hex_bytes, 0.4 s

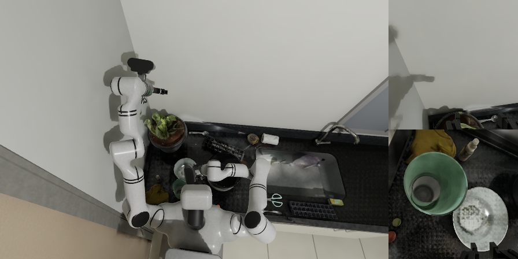R 21 1191 406, -24 93 27, -20 -32 93, 23. L -155 759 649, 15 78 61, 97 -1 -23, 62. Camera 1358, 1 86 50, 100 -2 0

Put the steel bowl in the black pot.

7856E58796FD8322D19CF800800800800800800000
